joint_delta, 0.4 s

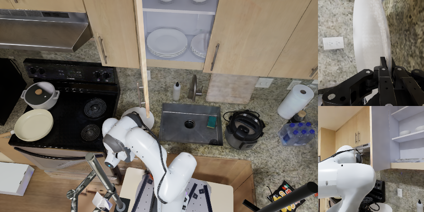R joints 63 61 -1 -111 -103 111 83, 431 362 138, 93 -19 -32, -32 5 -95, 6. Camera -340 19 1637, 57 10 -82, 18 -98 0

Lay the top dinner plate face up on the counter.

R471644519761612509374494
